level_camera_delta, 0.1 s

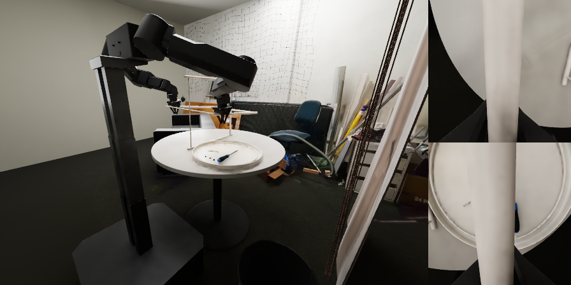R 52 189 974, 5 100 5, 73 0 -68, 19. L -302 176 1291, 7 99 8, 74 0 -67, 23. Camera 409, 0 31 95, 100 0 0

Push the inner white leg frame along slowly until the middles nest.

R495510491496499501501 L489523495497498505501
